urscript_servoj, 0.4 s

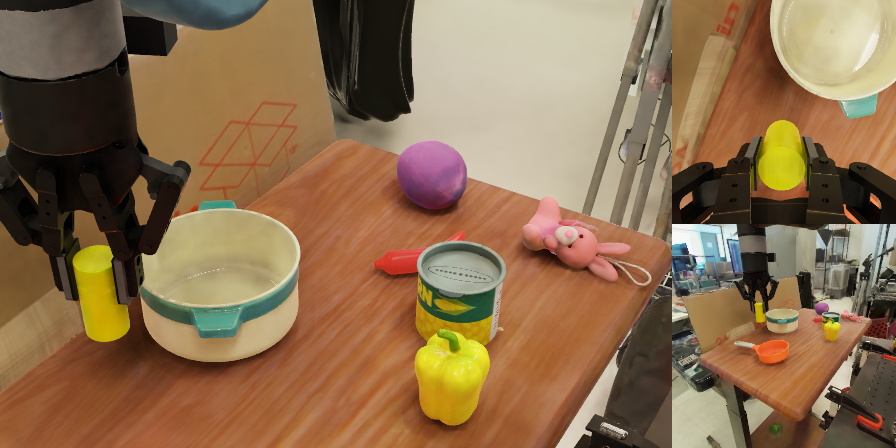R joints -187 -62 92 -120 -90 55, 648 60 108, -1 0 -100, -88 -48 1, 27. Camera 221 381 494, 49 -67 -56, -81 -59 0
servoj([-3.2551, -1.0772, 1.6137, -2.1027, -1.5726, 0.9600])
rq_move(173)

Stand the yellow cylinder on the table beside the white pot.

servoj([-3.2381, -1.0050, 1.6650, -2.2311, -1.5722, 0.9771])
rq_move(255)
